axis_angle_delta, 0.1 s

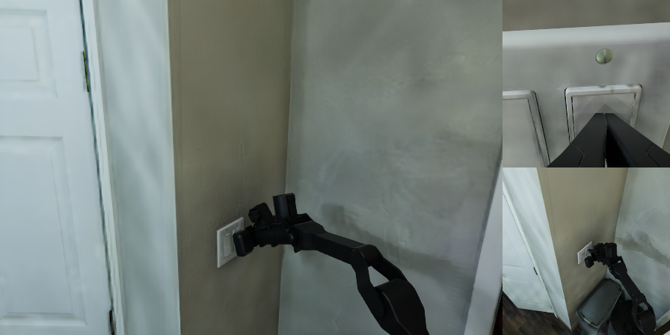R 692 -5 204, 90 29 -33, 30 -95 -3, 0. Camera -43 465 642, 80 -55 -26, -56 -83 2

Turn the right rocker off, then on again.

position: -0.2 0.0 -0.1; rotation: -0.86 -0.48 0.17 0.3
